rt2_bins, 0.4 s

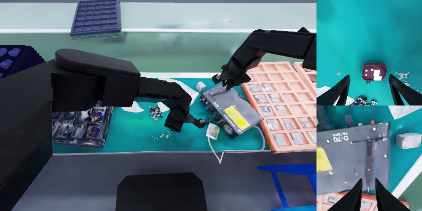R 593 -302 106, 0 -1 -100, 95 32 0, 21. L 462 -68 26, 1 0 -100, -88 47 -1, 63. Base. Camera 221 22 603, 50 -3 -87, -5 -100 1

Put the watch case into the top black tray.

0 128 128 128 128 128 128 199 127 129 122 128 129 129 107 128 128 128
